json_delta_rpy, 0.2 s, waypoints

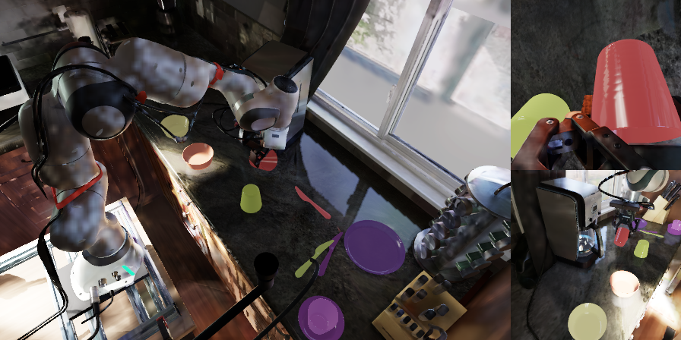R 553 -21 112, -5 18 -98, 99 15 -2, 74. Camera 107 -614 915, 37 54 -76, 82 -57 0

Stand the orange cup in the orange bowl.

{"arm": {"position": {"x": -25.8, "y": 27.1, "z": 9.5}, "rotation": {"roll": -9.2, "pitch": -2.7, "yaw": 2.2}, "grip": 0.38}}
